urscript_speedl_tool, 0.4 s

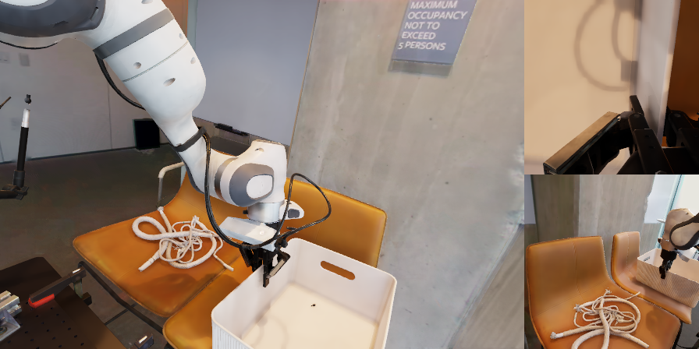R 66 466 514, 10 99 -14, -85 16 51, 18. Camera 562, 5 34 94, 99 -14 0

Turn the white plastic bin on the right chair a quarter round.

speedl(in_tool([0.001, -0.001, -0.012, 0.00, 0.00, 0.00]), a=5)
rq_move(254)
